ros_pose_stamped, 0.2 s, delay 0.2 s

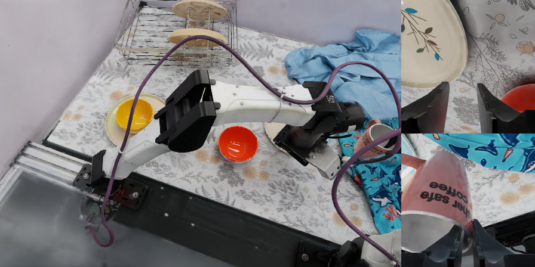R 278 -332 154, 5 7 -100, -63 -77 -9, 8. L 264 -106 70, 18 -8 -98, -88 42 -20, 27. Camera -124 1 697, 46 16 -87, 34 -94 0
right_pose: {position: {x: 0.2781, y: -0.3321, z: 0.1543}, orientation: {x: -0.941, y: 0.335, z: -0.012, w: 0.042}}
right_gripper: {position: 0.0077}
left_pose: {position: {x: 0.2641, y: -0.1063, z: 0.0703}, orientation: {x: -0.530, y: 0.842, z: -0.084, w: 0.054}}
left_gripper: {position: 0.0270}

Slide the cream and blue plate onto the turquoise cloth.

right_gripper: {position: 0.0000}
left_pose: {position: {x: 0.2620, y: -0.1056, z: 0.0601}, orientation: {x: -0.523, y: 0.848, z: -0.074, w: 0.050}}
left_gripper: {position: 0.0262}
